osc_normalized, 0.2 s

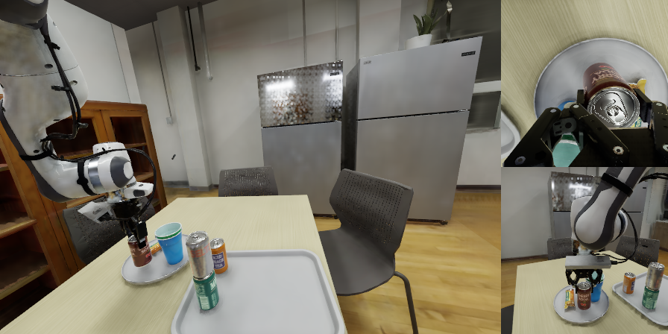R 498 270 118, 1 0 -100, 27 96 0, 59. Camera 87 -302 482, 92 30 -24, 29 -95 -10

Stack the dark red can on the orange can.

[0.009, -0.011, 0.187, -0.001, -0.004, 0.001, 0.56]
